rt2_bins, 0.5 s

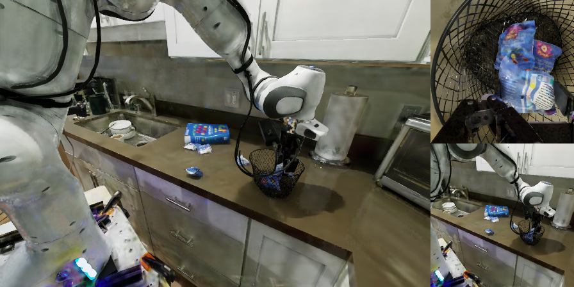R 601 -214 80, 8 9 -99, 73 68 12, 61. Camera 49 -420 448, 63 63 -45, 71 -70 1

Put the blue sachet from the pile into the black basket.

0 128 128 111 128 128 128 193
